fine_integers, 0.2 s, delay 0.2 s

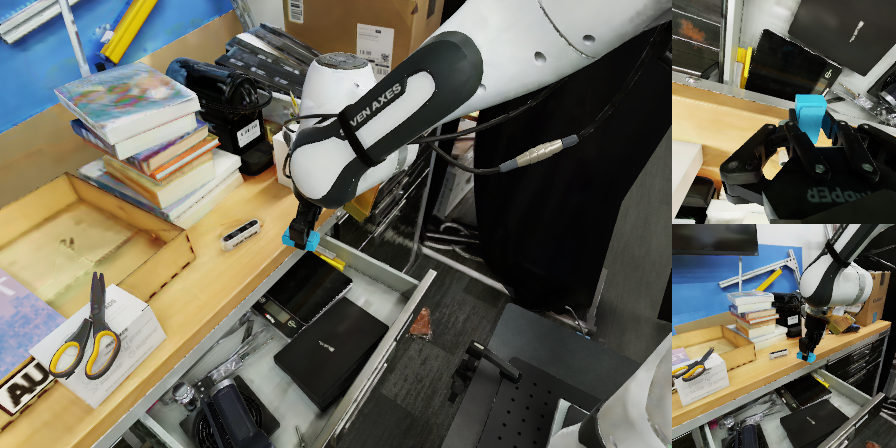R 567 -10 391, 17 8 -98, -32 95 3, 32. Camera 200 377 935, 43 -58 -69, -80 -60 0
56687,-1009,39060,-4796,29181,828,3189

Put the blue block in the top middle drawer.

53651,-5844,32737,-928,29310,157,38
